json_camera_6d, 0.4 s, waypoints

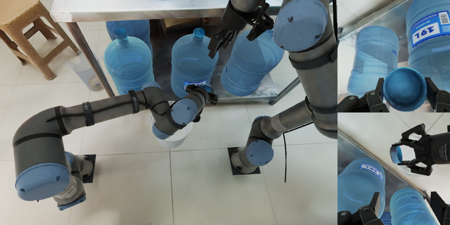R 173 -216 621, -14 41 90, -72 58 -37, 68. L 172 -102 809, 41 -33 85, -86 -45 24, 57. Camera 1181, 0 -43 -90
{"right": {"position": [0.173, -0.216, 0.621], "rotation": [0.679, 0.702, -0.216, -0.721, 0.583, -0.374], "gripper": 0.068}, "left": {"position": [0.172, -0.102, 0.809], "rotation": [-0.303, 0.828, 0.473, -0.859, -0.452, 0.240], "gripper": 0.057}}

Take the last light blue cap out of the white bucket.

{"right": {"position": [0.173, -0.216, 0.621], "rotation": [0.676, 0.706, -0.211, -0.723, 0.581, -0.374], "gripper": 0.068}, "left": {"position": [0.156, -0.132, 0.714], "rotation": [0.256, 0.829, 0.496, -0.808, -0.098, 0.581], "gripper": 0.040}}
